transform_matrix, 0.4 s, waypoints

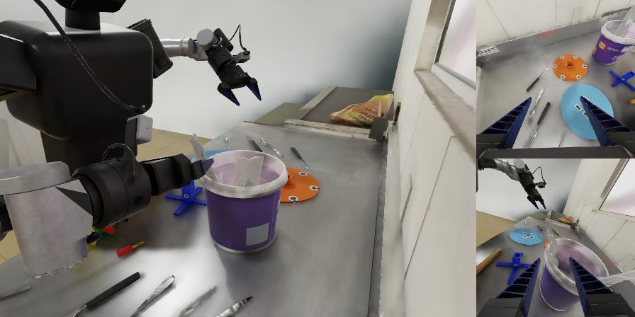R 359 -60 185, 2 99 -10, 94 1 34, 61. L 244 426 202, 76 -29 -59, -37 -93 -2, 103. Camera 666 -477 424, -42 81 -41, 89 46 0
right matrix: -0.336 0.942 0.022 0.359 0.103 0.014 0.995 -0.060 0.936 0.336 -0.101 0.185; gripper: 0.061
left matrix: 0.540 -0.369 0.757 0.244 -0.234 -0.929 -0.286 0.426 0.809 -0.023 -0.588 0.202; gripper: 0.103

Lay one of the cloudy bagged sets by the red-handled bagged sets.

right matrix: -0.335 0.942 0.020 0.359 0.101 0.015 0.995 -0.039 0.937 0.335 -0.101 0.184; gripper: 0.021
